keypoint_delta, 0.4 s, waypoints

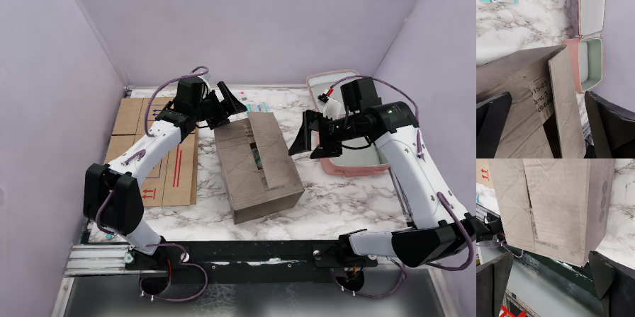R 187 590 363, -57 77 29, 82 54 18, 88. L -12 624 526, 64 45 62, 62 -78 -7, 87. Camera 854, 0 87 49, 100 0 0

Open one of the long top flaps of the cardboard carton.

R500500500501501508512503501 L520496510490497517493511491
